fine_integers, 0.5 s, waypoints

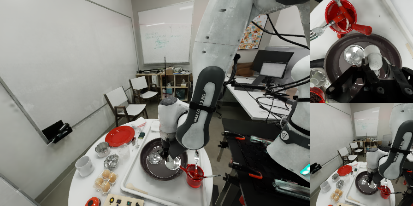R 482 60 168, 0 -2 -100, 65 76 -2, 36. Camera 400 435 694, 31 -83 -45, -95 -31 -8
48240,6020,16820,10798,29457,-326,3602

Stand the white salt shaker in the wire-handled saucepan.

46087,-2277,18681,7460,30512,-86,0
